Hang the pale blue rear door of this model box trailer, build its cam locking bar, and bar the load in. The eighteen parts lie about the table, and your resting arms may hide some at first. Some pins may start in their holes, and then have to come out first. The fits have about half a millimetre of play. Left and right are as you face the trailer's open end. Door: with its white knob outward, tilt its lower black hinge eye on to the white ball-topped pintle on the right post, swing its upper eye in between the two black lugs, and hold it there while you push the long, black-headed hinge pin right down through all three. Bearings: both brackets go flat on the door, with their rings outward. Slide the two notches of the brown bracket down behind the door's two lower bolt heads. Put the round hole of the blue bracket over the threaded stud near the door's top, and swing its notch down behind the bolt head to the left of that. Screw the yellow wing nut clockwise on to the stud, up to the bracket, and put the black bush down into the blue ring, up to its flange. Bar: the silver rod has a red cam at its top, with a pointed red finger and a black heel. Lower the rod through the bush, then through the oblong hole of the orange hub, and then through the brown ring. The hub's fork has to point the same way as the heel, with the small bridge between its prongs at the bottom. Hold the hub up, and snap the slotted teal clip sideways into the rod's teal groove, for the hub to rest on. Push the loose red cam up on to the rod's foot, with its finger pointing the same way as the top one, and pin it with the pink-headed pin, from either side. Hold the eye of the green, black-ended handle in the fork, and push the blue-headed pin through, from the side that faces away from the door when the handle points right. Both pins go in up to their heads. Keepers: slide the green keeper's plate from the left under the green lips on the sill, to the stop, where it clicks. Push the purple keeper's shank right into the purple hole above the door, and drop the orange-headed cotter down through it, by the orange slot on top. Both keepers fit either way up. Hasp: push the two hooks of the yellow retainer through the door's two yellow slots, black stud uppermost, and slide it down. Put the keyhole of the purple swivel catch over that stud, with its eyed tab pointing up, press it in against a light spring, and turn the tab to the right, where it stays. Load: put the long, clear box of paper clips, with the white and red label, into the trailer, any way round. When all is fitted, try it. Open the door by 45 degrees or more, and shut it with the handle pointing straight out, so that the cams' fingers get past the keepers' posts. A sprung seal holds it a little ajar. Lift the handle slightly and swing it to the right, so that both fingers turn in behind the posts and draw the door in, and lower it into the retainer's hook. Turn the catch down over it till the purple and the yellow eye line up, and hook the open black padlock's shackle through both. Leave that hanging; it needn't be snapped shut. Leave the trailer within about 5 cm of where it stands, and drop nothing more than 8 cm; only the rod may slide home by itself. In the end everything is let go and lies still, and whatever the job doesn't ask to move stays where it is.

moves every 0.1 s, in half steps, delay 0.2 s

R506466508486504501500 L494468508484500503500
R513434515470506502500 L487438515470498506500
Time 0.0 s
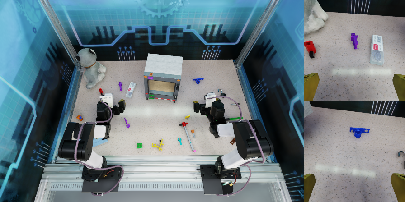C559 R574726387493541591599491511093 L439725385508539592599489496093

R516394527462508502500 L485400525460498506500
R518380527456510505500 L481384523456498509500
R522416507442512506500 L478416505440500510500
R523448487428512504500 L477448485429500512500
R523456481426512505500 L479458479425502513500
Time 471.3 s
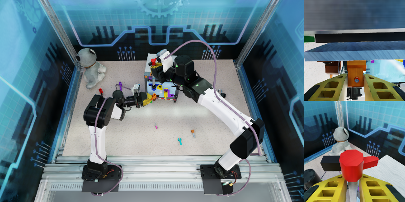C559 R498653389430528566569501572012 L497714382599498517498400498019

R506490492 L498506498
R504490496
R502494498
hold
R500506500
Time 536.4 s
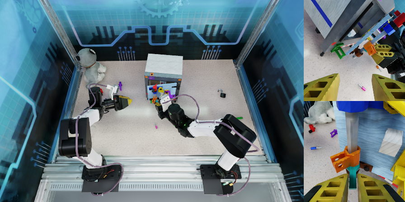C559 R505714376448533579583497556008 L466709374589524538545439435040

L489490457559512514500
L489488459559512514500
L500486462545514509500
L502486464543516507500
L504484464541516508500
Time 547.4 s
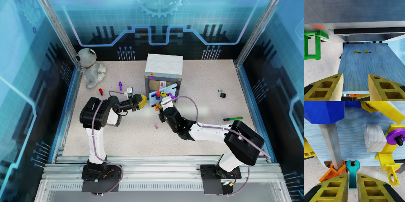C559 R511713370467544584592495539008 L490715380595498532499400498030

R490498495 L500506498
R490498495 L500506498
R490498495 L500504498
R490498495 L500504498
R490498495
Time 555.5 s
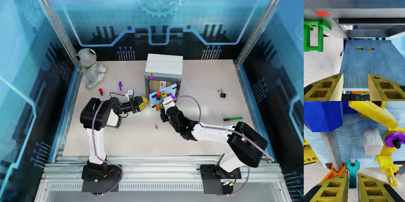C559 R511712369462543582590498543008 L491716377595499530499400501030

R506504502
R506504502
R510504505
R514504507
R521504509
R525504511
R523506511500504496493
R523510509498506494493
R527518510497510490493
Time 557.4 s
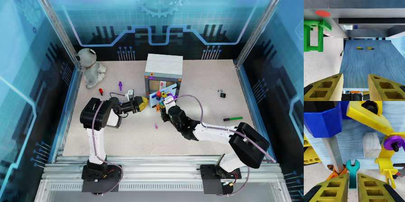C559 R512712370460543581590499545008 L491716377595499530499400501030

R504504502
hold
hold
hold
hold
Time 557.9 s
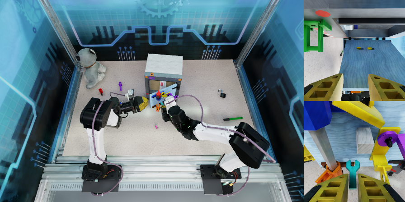C559 R513712370463544582590497543008 L491716377595499530499400500030

L480500495
L461500492
R484500503500510500493 L463502492
R468500506500520500493 L471504492
R461500518498532502493 L485504489
R458492529500542506493 L491504489
R470484540500550508493 L491506489
R478488541500554506493 L489506491
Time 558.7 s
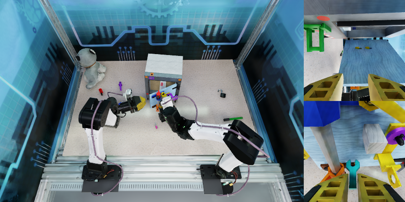C559 R510714371471545584594495535008 L488716377595498530499400498030

R490492527500540504493 L490504493
R495498520500536502493 L492498498
R497500516500534502493 L496496500
R489500519500532502493 L500496500
R489500517500528502493
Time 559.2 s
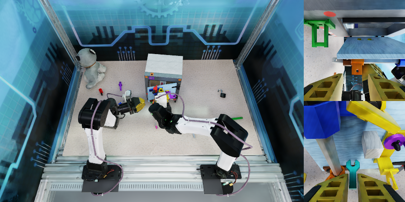C559 R507712378494544589600496509008 L487717376595499530499400500030

R493502512500526500493
R494502508500520500493
R494502508500520500493
R495504510500522498493
R493502510500520498493
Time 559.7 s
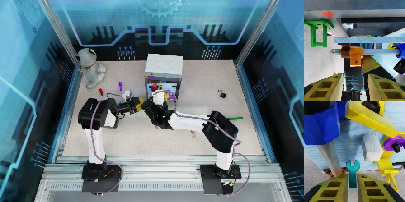C559 R506712382505544590600498496008 L487717376595499530499400500030

R494504504500514498493
R498506496500508498493
R498504496500506498493
R494504496
R492502496
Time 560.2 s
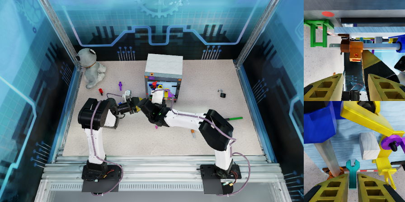C559 R506712383512544589599498488008 L487716376595499530499400500030

R492502496
R494502498
hold
hold
hold
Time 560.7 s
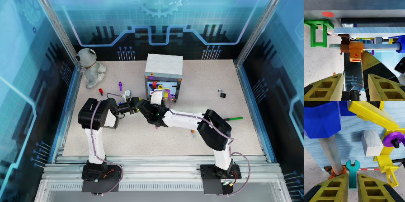C559 R505712383513544589599497486008 L487716376595499530499400500030

hold
R508498500
R516498499
R519496489
R519494477
R518490465500496500493
R517480457502494502493
R519474455502480502493
R522474461502468504493
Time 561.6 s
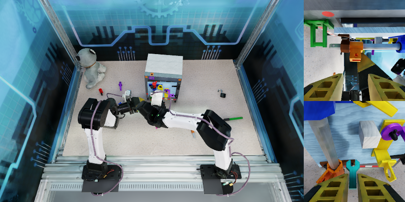C559 R506715380514545588599495487008 L487716376595499530499400500030

R516478469502454506493 L510500505500502500500
R497478476503446510493 L519500509500504500500
R483476487505454512493 L519500511
R482474493505456512493 L521500517
R481476491505458512493 L523504519498504500500
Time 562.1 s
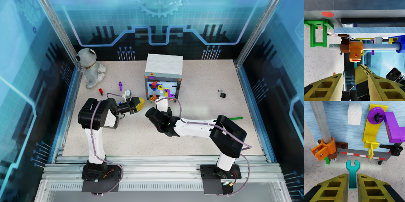C559 R511715372498546589599492507008 L487716376596499530499400499030

R489478487505458510493 L523508521496504500500
R487474489505466512493 L517512519494502500500
R485472487507462512493 L511520515490502501500
R487472485507458512493 L509524511488500501500
R493476480507456512493 L509526511488500503500
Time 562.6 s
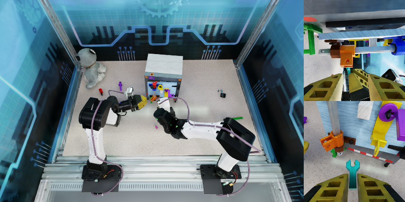C559 R510716371484548586597492523008 L489713377596497527498400495030

R489470487507464514493 L509526511488500503500
R483466489507472514493 L509526511488500503500
R482466493507480514493 L507522510490500503500
R486468493507484514493 L504522508492500500500
R490468495507488514493 L500518504
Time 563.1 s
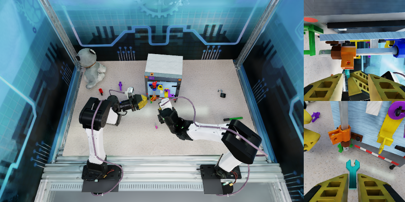C559 R510717369471549582592493537008 L490714378596498527498400498030

R492468496509488513493 L500510504
R494472498507490512493
R494480500506494508493 L500494502
R494490498502496504493 L500494500
R496498498 L500496500
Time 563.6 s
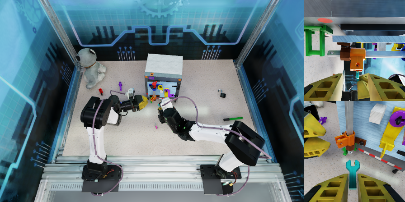C559 R510714368465545582591496541008 L490717379596499527499400501030

L500496500
L500496500
L500496500
L500496500
L500496500
L500496500
L512496501
L522498503504498500500
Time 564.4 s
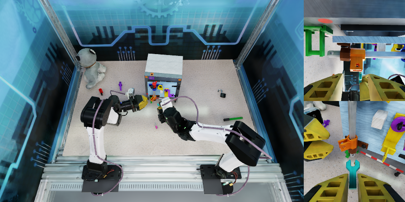C559 R509713368463544582590497543008 L490717379596499527498400502030

L522500503
L520502505
L514504507502496500500
L515504509
L515506509
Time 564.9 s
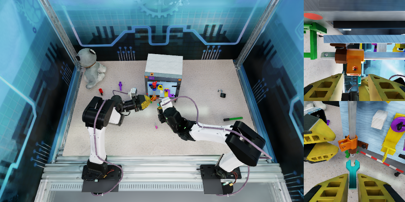C559 R509713368463544582590497543008 L494716379596498527498400500030

L515504509
L512504507
L508506506
L502510504
L500510504
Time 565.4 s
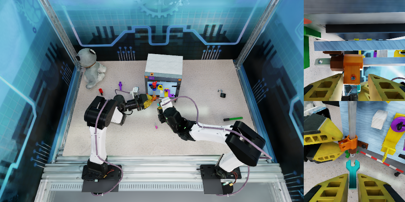C559 R509713368463544582590497543008 L498715380596497527497400499030

L498510502
L498510502
L498510502
L498510502
L498508502
L498506502
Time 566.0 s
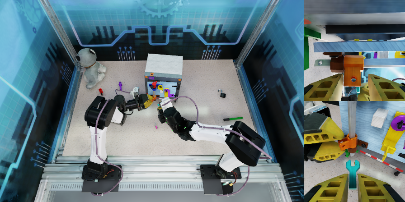C559 R509713368463545582590497543008 L498716380596497528497400499030

L498504502
L498504502
hold
hold
hold
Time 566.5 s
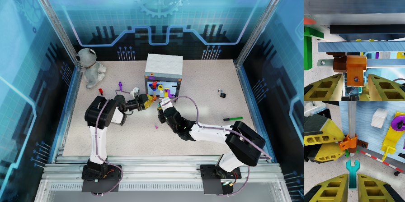C559 R509713368463545582590497543008 L498716380596498528498400500030

hold
L500500500500500498470
L500500500500500498470
L500500498500500498482
L500500498500500498482
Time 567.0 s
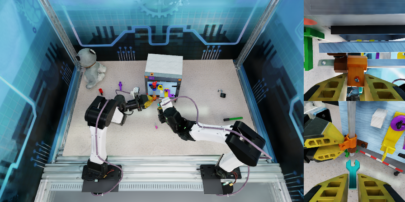C559 R509713368463545582590496542008 L498717380596498528498400499019

L500500496500500498482
hold
hold
hold
hold
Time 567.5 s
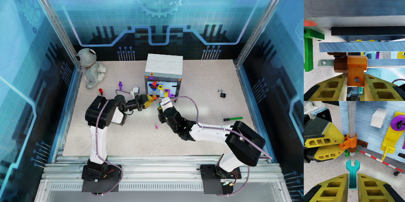C559 R509713368463545582590496542008 L498717381596497528497400499019

hold
L496490500500502502490
L494480504
L496468504498504502490
L498456504498506502490
L498442504498508502490
L496432506502508502490
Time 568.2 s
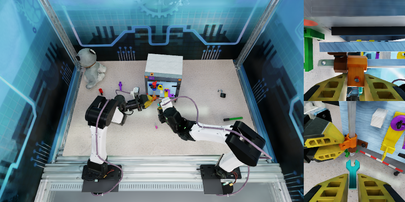C559 R509713368463545582590496542008 L498717381596498528498400501019

L496422506504508500490
L496418504506508500490
L498434502506508500490
L498446500504506500490
L498458500504506500490
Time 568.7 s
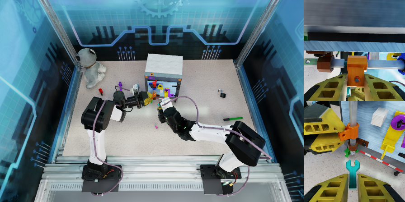C559 R509713368464545582590496542008 L498710382596499526498400503019

L496458500506504500490
L498456500508504500490
L498456500508504500490
L498458500508504498490
L498470500508504498490
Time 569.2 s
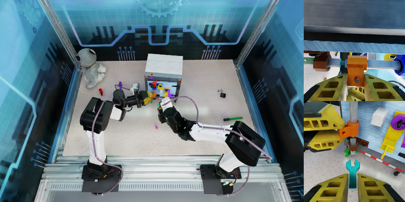C559 R509713368464545582590496542008 L498709382597500525499400504019

L498488500
hold
hold
hold
L500500500500500500514
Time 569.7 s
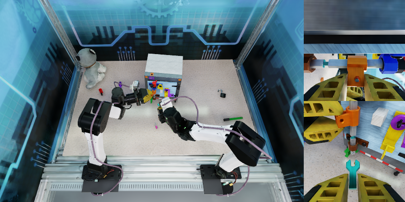C559 R509713368464545582590496542008 L498705382597498523498400501019

hold
hold
L500500500500500500489
L500500500500500500488
L500500500500500500493
hold
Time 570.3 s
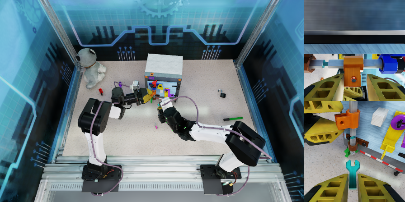C559 R509713368464545582590496542008 L498704382597498523498400500024

hold
R493500516
R488500529
R486500531
R482504535
R480512533
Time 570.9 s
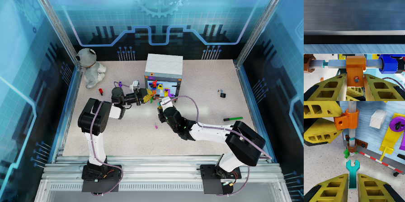C559 R509712370464544583591497541008 L498704382597498523498400500020

R478514531
R478510525
R475508524
R475508524
R477510521
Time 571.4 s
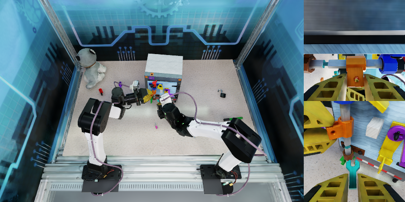C559 R508712375466544583592497540008 L498704382597498523498400500020

R477512521
R477512521
R477510521
R479510517
R483512511
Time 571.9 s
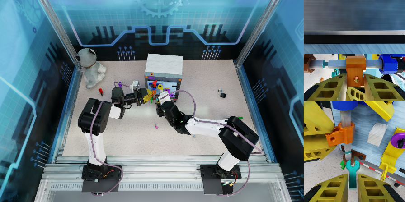C559 R507712377466544583592497540008 L498704382597498523498400500020

R483514509
R485514509
R485514509
R486510507
R490502505
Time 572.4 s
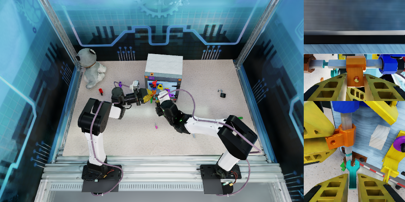C559 R506713378465545582591496541008 L498704382597498523498400500020

R492496504
R496494504
R498496502
hold
hold
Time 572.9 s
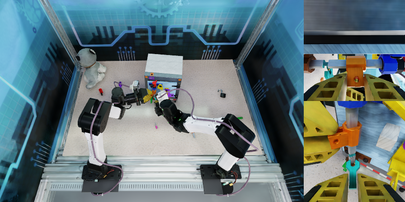C559 R505713379463545581590497543008 L498704382597498523498400500020

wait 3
R496500500502502500493
R492500500
R492498500
R494496504
R500494508
R503498512
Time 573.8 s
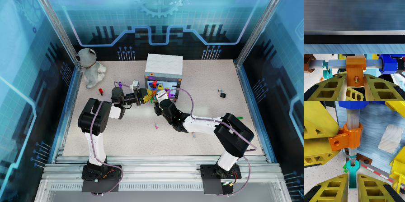C559 R504713379463544582590497543008 L498704382597498523498400500020

R501500510
R500502508
R500500508
R502500506
R504500504
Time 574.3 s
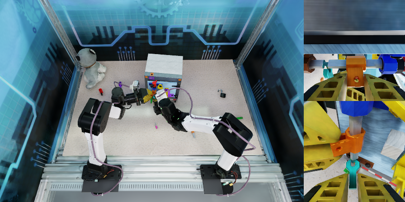C559 R503713380463544582590497543008 L498704382597498523498400500020

R504500504
R504500502
R504500502
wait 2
R500500504
R500500508
R499500510 L500502502500502500500
R497500512500504500493 L498502504500504500500
R497500512 L498502508500506500500
R497500514500506500493 L498506508498508500500
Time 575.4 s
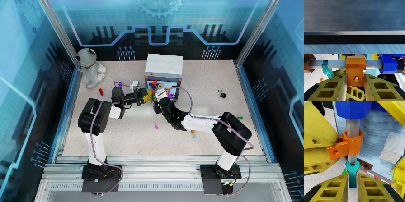C559 R503713382464544582591497542008 L497704382597498523498400500020

R499500514500506500493 L500512506496506500500
R499500514500508500493 L502522502492504502500
R501504510498506500493 L502526500492502502500
R502504508498506500493 L502526500492502502500
R502502504 L502526502492502502500
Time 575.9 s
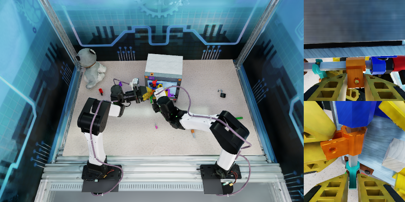C559 R502713384465543583591496540008 L497701383598497521497400497020

R502502502 L502524502492502502500
R502502504 L502522502494500502500
R502502504 L500516502
R502504502 L500510500
L500506500
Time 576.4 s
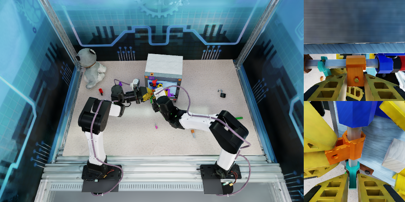C559 R502713385466543583592496540008 L497703383598498519498400500020

L500504500
hold
hold
hold
R502502498500498500493 L502502494
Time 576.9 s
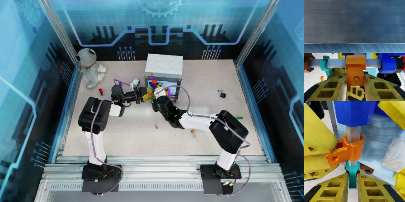C559 R502713385466544583592497539008 L497704383598498519498400500020

R504502494502496500493 L506502492500498500500
R503502490502494500493 L505502490
R503502488502490500493 L505502488498494498500
R503502488502492500493 L501500490500492498500
R503502488502492500493 L501496490502490498500
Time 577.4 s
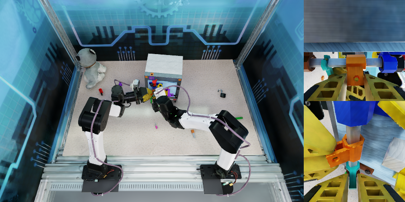C559 R502713385466544583592497539008 L497705383598499520498400501020

R503500488502492500493 L504486492504494498500
R503500488502492500493 L506480492506496498500
R503500488502492500493 L508476494508496498500
R503500488500492500493 L508476494508498498500
R503500490498494498493 L506476494508498498500
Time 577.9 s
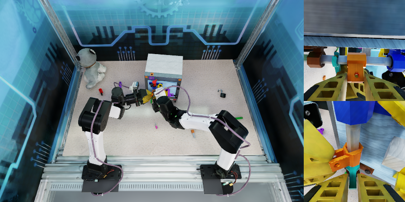C559 R502713384465543583592497540008 L497707382597500523499400504020

R504500492 L506476494508498498500
R502500494 L504476494508498498500
R502500496 L502474494510498497500
L502476496510498497500
L500476498510500497500
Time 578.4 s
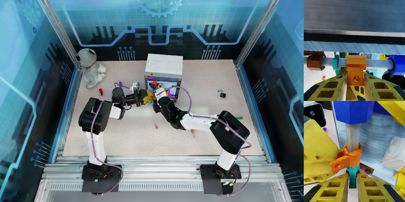C559 R502713383463543582591497542008 L497708382597500523499400505020

L500478498508500498500
R502504500 L500482498508502498500
R502506500 L500488498506502498500
hold
L500512502
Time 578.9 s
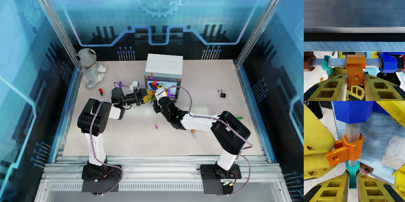C559 R502713383463544582590497542008 L497703381597497524497400498020

L502514502492502502500
L500514502492502502500
L500514502492502502500
L500514502494500502500
L500514504494500502500
L500512502
L500510502
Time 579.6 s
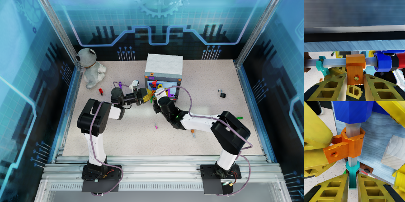C559 R502713383463544582590497542008 L497703381597497524497400498020

L500508502
L500506502
L500504502
hold
hold
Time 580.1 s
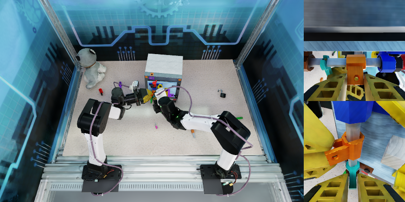C559 R502713383463544582590497542008 L497704381597498524498400500020

hold
hold
hold
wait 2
R498500498502500500514
R496500496502500500509
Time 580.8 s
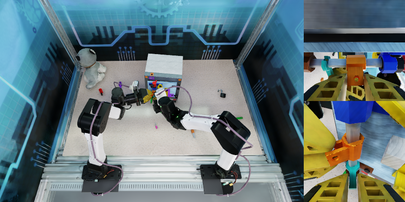C559 R502713383463544582591497542008 L497704382597498524498400500020

R496500496502500500507
R496500496
R494500496
R494500496
R496500496
